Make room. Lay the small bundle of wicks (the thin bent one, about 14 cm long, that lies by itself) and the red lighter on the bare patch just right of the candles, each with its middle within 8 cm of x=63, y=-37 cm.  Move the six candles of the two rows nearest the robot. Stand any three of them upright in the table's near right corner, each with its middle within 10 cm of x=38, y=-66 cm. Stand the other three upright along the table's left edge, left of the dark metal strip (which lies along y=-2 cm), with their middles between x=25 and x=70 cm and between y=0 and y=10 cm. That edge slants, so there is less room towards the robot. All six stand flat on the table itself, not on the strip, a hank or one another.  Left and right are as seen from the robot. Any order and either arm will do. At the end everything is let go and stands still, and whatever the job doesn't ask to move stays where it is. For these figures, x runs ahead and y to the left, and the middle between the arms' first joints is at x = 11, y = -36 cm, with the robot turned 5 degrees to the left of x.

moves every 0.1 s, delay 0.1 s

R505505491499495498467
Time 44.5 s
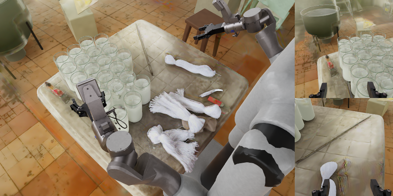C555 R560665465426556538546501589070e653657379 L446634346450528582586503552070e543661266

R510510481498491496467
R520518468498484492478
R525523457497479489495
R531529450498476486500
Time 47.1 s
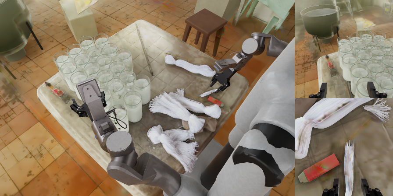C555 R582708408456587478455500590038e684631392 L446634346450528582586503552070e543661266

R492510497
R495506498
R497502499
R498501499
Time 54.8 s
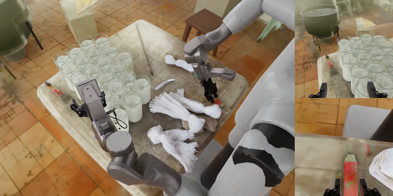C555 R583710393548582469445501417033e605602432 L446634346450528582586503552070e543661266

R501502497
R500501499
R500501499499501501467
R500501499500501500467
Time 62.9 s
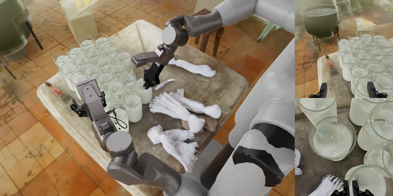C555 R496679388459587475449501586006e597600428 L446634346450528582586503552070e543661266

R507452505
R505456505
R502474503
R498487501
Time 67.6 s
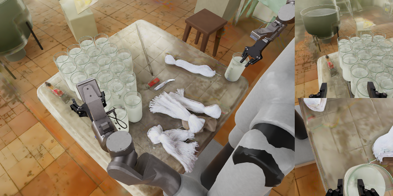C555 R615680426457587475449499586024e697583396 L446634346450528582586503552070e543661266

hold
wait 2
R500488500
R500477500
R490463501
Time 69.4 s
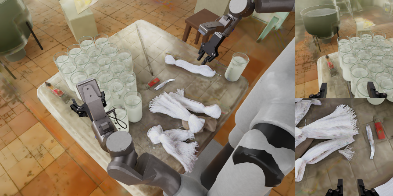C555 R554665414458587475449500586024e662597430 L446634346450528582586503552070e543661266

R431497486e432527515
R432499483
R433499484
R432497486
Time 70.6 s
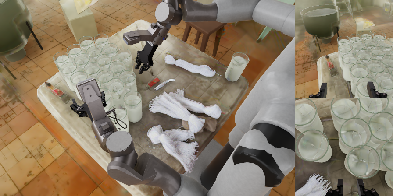C555 R487665400457587474448500586024e595606426 L446634346450528582586503552070e543661266

R496498499
hold
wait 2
R495508497
R490518495
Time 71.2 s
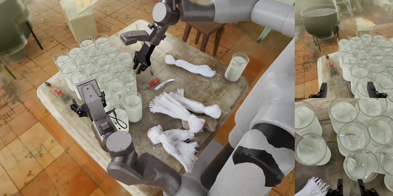C555 R484665400457586474448500586024e593606424 L446634346450528582586503552070e543661266

R487529491
R485533490
R487530490
R489525491
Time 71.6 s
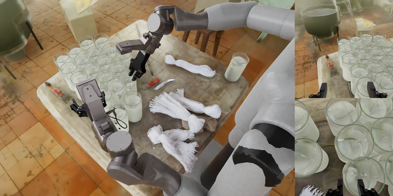C555 R479675397457586474448499585024e588610420 L446634346450528582586503552070e543661266

R493517495
R496511496
R498505499
R499502499
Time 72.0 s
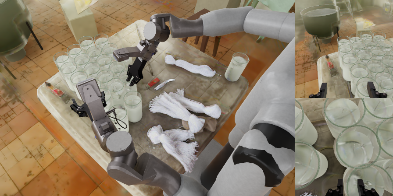C555 R477681395457586474448500586024e585612416 L446634346450528582586503552070e543661266

R499502499500500500475
R499502499500500500475
R500502499500500500486
R500501499500500500495
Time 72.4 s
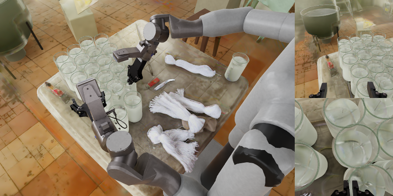C555 R476681395457586474448500586006e585612416 L446634346450528582586503552070e543661266

R502495500500500499495
R504489500500500500495
R508471501
R510455502
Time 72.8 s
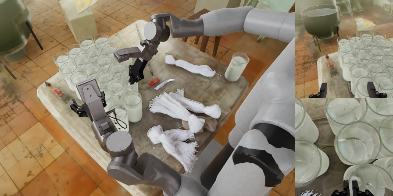C555 R479680395459588475448500586006e586611417 L446634346450528582586503552070e543661266

R507450503
R506455502
R503473501
R498485500
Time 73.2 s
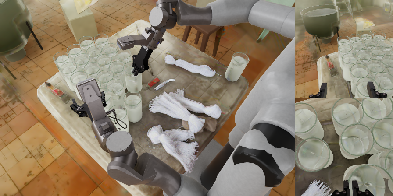C555 R483665396458587475448500586006e590606423 L446634346450528582586503552070e543661266

R497494500
R497494500
R497494500
R497494499
R498495499
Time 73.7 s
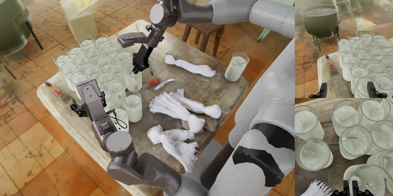C555 R483664396458587475448500586006e591605423 L446634346450528582586503552070e543661266

R499497499
R499498499
hold
hold
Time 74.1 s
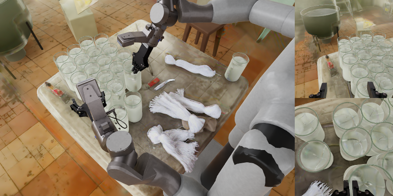C555 R483663396457587474448500586006e591605424 L446634346450528582586503552070e543661266

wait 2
R509500501
R517500501
R535502502499499499495
R548502502499498499495
R558502504500498499495
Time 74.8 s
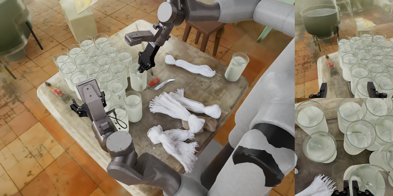C555 R492662397457586474447500585006e599607428 L446634346450528582586503552070e543661266

R563502504500498500495
R565502503500497500495
R565503504
R565502504500498499495
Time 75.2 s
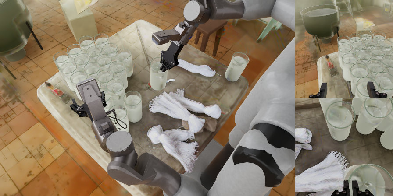C555 R516662398458587473445499583006e622607435 L446634346450528582586503552070e543661266

R565502504500497499495e564487501
R565503504
R566504504500498499495
R567504503
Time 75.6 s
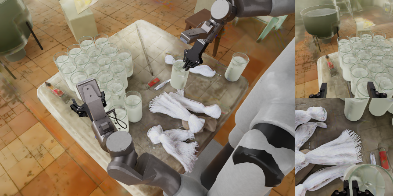C555 R541662400459586471441499581006e647603434 L446634346450528582586503552070e543661266

R567505504500498499495
R567505504500498498495
R567506504500498498495
R567506504
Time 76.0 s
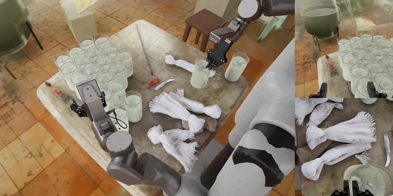C555 R566662402460586469438499578005e672594424 L446634346450528582586503552070e543661266

R568506504499499498495
R566506503
R564505503499500498495
R557510502499500498495e521464455
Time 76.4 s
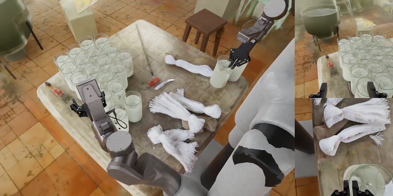C555 R591663403460586468435498576005e691583405 L446634346450528582586503552070e543661266

R551515502499500498495e511468466
R539523501
R529529500499501497495
R516530497
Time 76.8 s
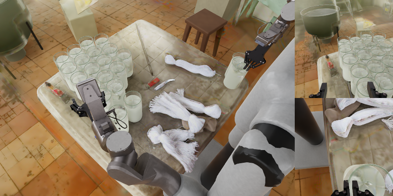C555 R607669405461587468434498575005e696574394 L446634346450528582586503552070e543661266

R510531497
R505524496
R504517495
R503510496499500499521
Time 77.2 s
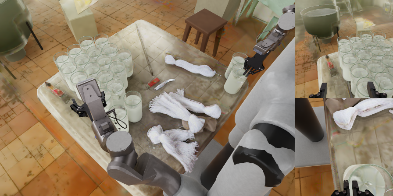C555 R610679405462587468434499575005e695574397 L446634346450528582586503552070e543661266

R503506497499500499521
R503504497499500499516
R504504497
R505504497
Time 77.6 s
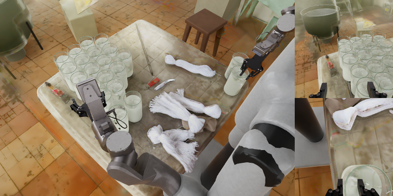C555 R610680405461587468434498575025e695575398 L446634346450528582586503552070e543661266

R505504497
R505504497
R503503498
R502502499
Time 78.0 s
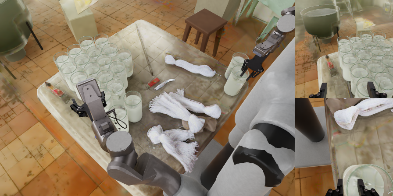C555 R610680405462587468434499575025e695575398 L446634346450528582586503552070e543661266

hold
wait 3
R500488500
R500476500
R489462502
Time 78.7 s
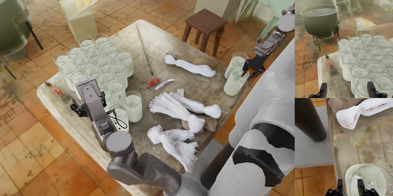C555 R611678404463587467434501575025e695574397 L446634346450528582586503552070e543661266

R480456503
R458468501501501502500
R441483498
R431492488500500502500
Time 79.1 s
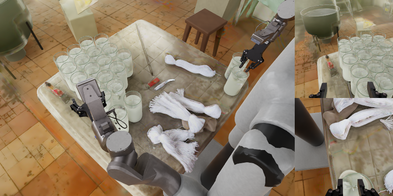C555 R601666405463587468437501577025e694577398 L446634346450528582586503552070e543661266

R430495483500500502500
R432496478500500502500
R432496476500500502500
R433496475500501501500
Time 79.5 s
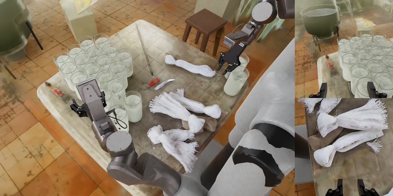C555 R574665399461587470439501580025e679592419 L446634346450528582586503552070e543661266

R433496474
R434496472500501502500e427545524
R434496472e425544513
R435498469498501501500
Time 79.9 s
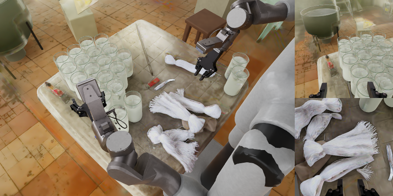C555 R549665390460587473442499582025e651607432 L446634346450528582586503552070e543661266

R435498471498502501500
R435497472
R435497472499502501500e429499492
R436498476e431490489
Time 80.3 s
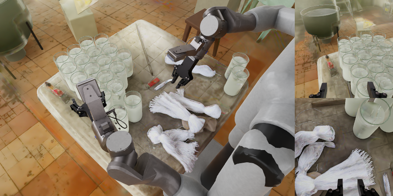C555 R523665379458587472445500584025e622619431 L446634346450528582586503552070e543661266

R436498480501502500500
R445497483
R454498484499502500500
R468498490e471484490
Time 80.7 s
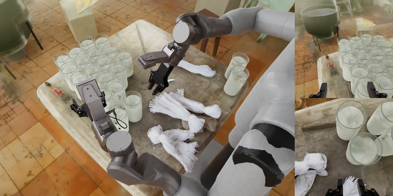C555 R500665371458587474448500585025e599616425 L446634346450528582586503552070e543661266

R478499493e480481495
R489498500
R496498501
hold
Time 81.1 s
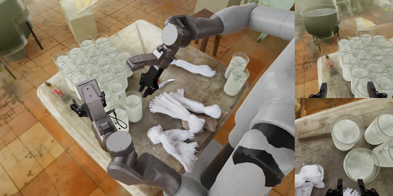C555 R492665369457587474448500586025e592612422 L446634346450528582586503552070e543661266

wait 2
R496508497
R491518494
R488528491
R487532489e486501489
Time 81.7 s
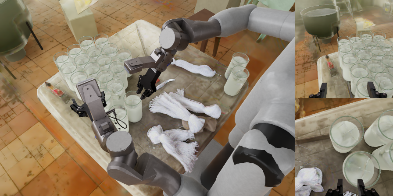C555 R489669368457586474448500586025e590613420 L446634346450528582586503552070e543661266

R488529490e486498490
R490524495
R493514497
R496510497
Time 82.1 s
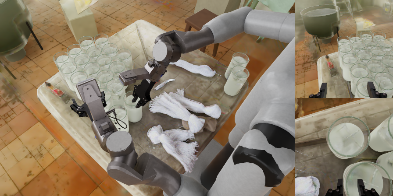C555 R485679365457586474448500586025e585613416 L446634346450528582586503552070e543661266

R498505498
R500502499
R500501499500500500474
R500501499500500500475
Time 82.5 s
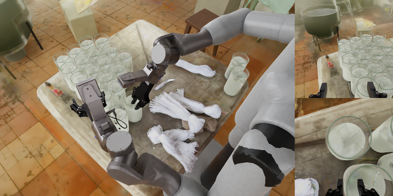C555 R484681364457587474448500586019e584614415 L446634346450528582586503552070e543661266

R500501499500500500486e498493501
R500501499500500500494e498493501
R502495501501500500494
R504488502501500500494
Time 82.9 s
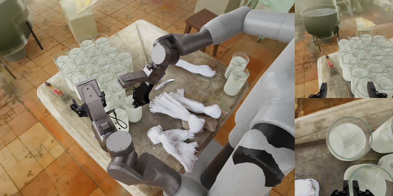C555 R484681364457587474448500586007e584612416 L446634346450528582586503552070e543661266

R508471503
R508454504
R506450504499500503494
R505456504e507472514
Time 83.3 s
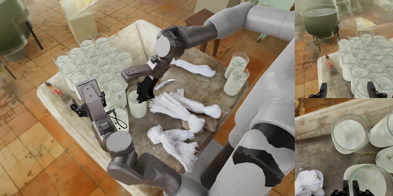C555 R489671365459588475448500586007e587609419 L446634346450528582586503552070e543661266

R502473502e503477509
R498487503
R498496501
R498496499
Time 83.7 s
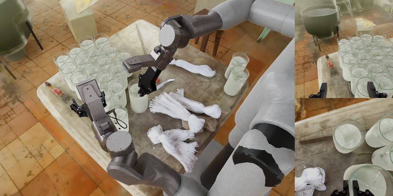C555 R490663367458587475448500586007e588604422 L446634346450528582586503552070e543661266

R498495499
R498495499
R498497500
R499498500
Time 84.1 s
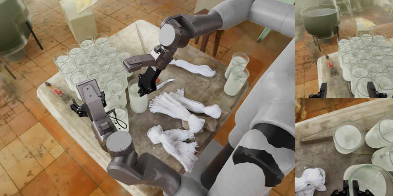C555 R490663366457587474448500586007e588603422 L446634346450528582586503552070e543661266

hold
hold
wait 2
R508500503
R516500507
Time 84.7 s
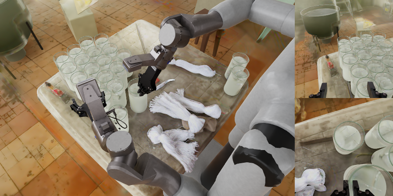C555 R490662366457587474448500586007e589603423 L446634346450528582586503552070e543661266

R532501515
R544500521499502500494e541491525
R554500526e552487527
R557500529501502500494
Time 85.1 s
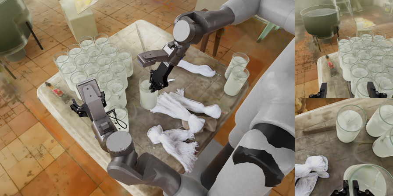C555 R504662372457586474449501586007e602602430 L446634346450528582586503552070e543661266

R558501530
R559501527
R560501528500502499494
R559501529
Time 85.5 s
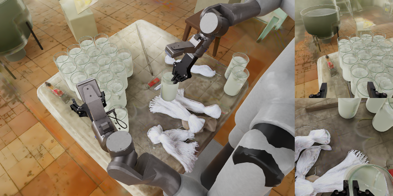C555 R527662383456586475451500587007e627598437 L446634346450528582586503552070e543661266

R559502529501502500494
R559502529
R559502528500503500494
R559502528500503499494
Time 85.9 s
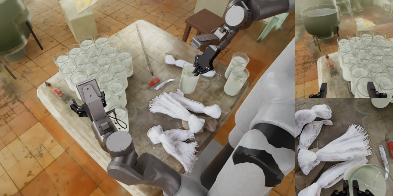C555 R550663394456586476452500588007e655594433 L446634346450528582586503552070e543661266

R558503528500503499494
R557503527499503500494
R551507525499503500494
R545511522500503499494
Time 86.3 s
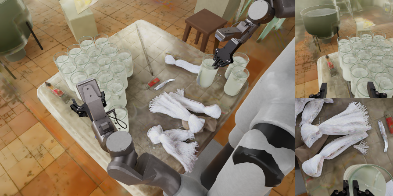C555 R572664405455586477453499588007e680592419 L446634346450528582586503552070e543661266

R533521515500503499494
R525528510499503499494
R516531504
R510532502
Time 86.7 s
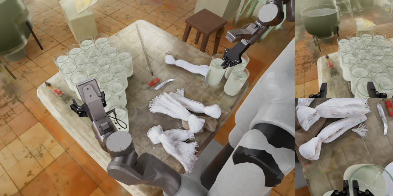C555 R584671411454586479456499590007e689590409 L446634346450528582586503552070e543661266

R505525499
R503518497
R502510498499500499520
R502506499500500499520
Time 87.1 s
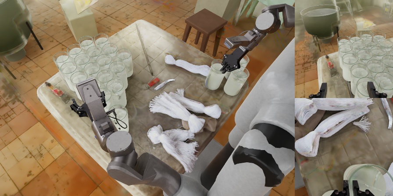C555 R585679412454586478456499590008e688590410 L446634346450528582586503552070e543661266

R502504499500500499516
R503504498
R503504498
R503504498
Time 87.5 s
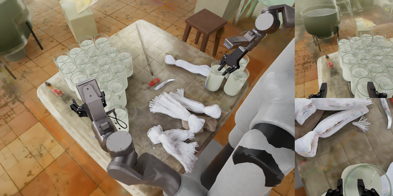C555 R585679412454586479456499590025e688590411 L446634346450528582586503552070e543661266

R503504498
R503503499
R502501500
hold
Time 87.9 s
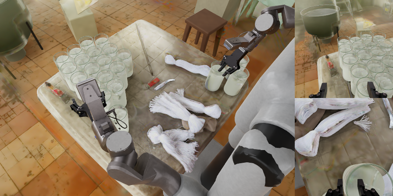C555 R585680411455586478456499590025e688590411 L446634346450528582586503552070e543660266

hold
R501490500 L505506500496504498460
R500479500 L511511500493508496460
R499462505500500502540 L520523499485515494468
R500453510500500503540 L528533498478520492487
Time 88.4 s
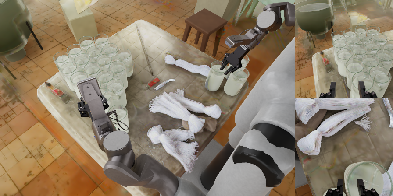C555 R586675411456587477456501590031e690590409 L450637347458536584590503543035e538658261

R506455526500500505532 L534540497472524492495
R511461537498500507513 L537543497469527493500
R513472540498502507500 L536543496469526495500
R510480535499502506500 L533540496471524498500e442436479
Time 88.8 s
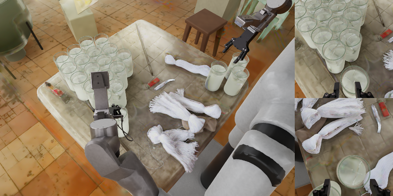C555 R590660420451583474455501589068e694590403 L465653346492569572600502509027e519643244

R505490519500501503500 L525530497478518499500e454446489
R501495508e500494500 L515523495483513501500
R499498500e500494501 L507511498492506501500
L501503500497502500500
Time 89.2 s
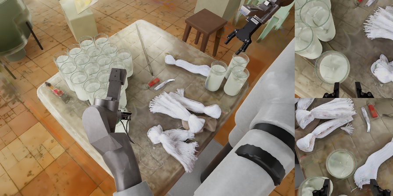C555 R592656427447581475456500590069e694589402 L474664345508586551599500485027e503625240

Le497495499
R499498499
hold
hold
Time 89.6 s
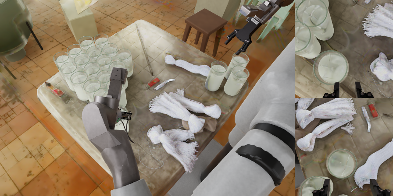C555 R592656427447581474456500590069e694589402 L474664345509587549599499484027e501624241

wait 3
L501509505
L501518511
L504527517
L504530520e499511513
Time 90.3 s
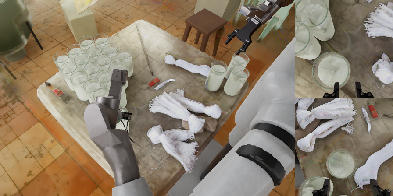C555 R592656427447581474456500590069e694589401 L474669348508587549599500484027e501626243

L504527518e498508511
L503523514
L503515510
L502509507
